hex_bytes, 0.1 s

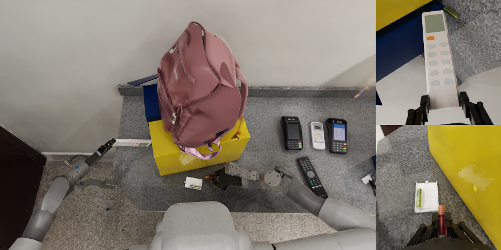R 92 1042 266, -87 47 17, 19 -1 98, 10. L -318 961 385, 48 39 79, -51 86 -11, 45. Camera 1091, 0 90 44, 100 0 0

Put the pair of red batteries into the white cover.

8287E284180A813801FFF8147FA80480180F7FFFFF
